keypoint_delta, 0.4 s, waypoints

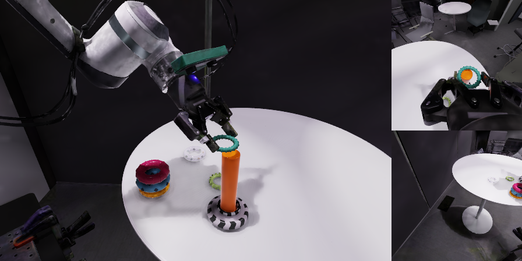R 57 264 427, 58 64 -50, -65 0 -76, 66. Camera 481, -1 48 88, 100 2 0

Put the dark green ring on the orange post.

R513497492475501470529499530
